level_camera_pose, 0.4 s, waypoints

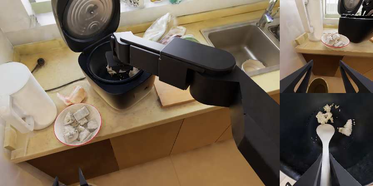R -79 610 516, -15 98 10, 95 11 28, 16. L -227 683 138, -33 24 91, 94 0 34, 71. Camera 773, 0 83 56, 100 0 0
R480652379485598510595511528016 L443671284467524591594500534071

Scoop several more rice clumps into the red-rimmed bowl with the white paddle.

R477654376483598507596515525000 L443671284467524591594500534070
